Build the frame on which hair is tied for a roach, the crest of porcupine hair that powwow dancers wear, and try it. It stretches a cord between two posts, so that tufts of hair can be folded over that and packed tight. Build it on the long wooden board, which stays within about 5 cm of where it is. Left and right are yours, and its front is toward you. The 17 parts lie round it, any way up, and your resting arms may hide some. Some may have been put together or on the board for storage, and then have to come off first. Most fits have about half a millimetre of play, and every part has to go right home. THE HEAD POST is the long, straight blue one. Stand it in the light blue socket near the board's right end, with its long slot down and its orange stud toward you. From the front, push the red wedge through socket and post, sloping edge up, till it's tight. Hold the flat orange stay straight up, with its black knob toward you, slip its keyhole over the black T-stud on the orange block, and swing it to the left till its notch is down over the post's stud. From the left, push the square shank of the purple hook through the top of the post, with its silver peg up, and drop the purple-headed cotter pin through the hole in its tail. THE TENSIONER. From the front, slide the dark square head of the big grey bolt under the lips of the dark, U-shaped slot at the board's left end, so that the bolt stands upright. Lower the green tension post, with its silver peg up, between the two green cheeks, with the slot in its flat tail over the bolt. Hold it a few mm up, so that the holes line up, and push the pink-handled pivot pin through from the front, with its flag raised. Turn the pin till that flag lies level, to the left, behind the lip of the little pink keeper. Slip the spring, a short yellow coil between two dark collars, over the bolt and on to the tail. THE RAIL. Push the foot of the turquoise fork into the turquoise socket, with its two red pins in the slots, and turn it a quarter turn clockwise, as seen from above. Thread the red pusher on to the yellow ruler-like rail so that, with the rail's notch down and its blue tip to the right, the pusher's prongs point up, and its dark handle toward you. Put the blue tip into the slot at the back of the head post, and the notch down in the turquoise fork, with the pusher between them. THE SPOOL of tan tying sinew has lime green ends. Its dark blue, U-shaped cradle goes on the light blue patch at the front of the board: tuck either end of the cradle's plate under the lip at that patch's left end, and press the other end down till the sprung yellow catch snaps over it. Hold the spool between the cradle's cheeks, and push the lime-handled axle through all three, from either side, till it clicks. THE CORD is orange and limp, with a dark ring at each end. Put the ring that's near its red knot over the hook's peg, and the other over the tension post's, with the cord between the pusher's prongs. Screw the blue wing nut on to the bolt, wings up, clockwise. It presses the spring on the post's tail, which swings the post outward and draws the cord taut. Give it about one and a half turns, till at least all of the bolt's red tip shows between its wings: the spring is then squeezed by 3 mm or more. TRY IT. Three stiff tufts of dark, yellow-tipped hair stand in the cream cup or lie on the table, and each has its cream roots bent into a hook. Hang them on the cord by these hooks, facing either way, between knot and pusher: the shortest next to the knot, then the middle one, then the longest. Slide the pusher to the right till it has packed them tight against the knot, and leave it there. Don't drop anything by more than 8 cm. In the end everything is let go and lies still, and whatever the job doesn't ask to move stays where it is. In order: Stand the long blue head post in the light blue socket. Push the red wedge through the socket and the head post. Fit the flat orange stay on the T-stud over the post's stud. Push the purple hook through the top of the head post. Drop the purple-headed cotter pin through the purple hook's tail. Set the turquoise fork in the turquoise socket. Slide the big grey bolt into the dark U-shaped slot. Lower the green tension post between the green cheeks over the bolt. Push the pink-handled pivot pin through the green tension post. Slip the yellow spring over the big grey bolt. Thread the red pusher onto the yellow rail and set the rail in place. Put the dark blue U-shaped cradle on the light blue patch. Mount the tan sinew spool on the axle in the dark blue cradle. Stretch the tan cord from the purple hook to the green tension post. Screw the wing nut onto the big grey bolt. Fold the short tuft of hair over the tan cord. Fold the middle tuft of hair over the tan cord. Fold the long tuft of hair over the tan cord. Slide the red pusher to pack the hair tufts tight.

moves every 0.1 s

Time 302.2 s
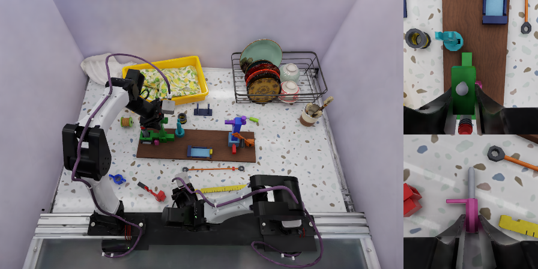C562 R485739317474556579594494535016 L464712375563578498498500400020

R502501500500500499490 L500501501500500500488
R502501500
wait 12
R505490500499500497490
R508478501499500495490
R503468502498501500490
